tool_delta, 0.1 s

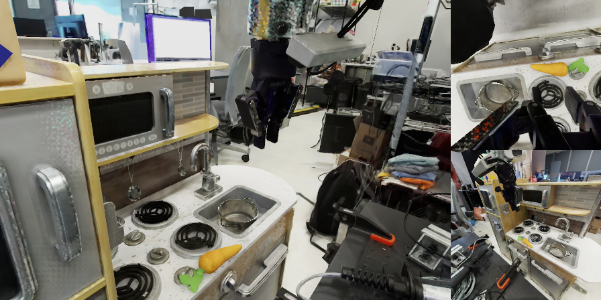R 78 155 454, 3 99 13, -74 11 -67, 28. Camera 552, 2 37 93, 100 -4 0

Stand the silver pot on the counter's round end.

R474478527500499506501
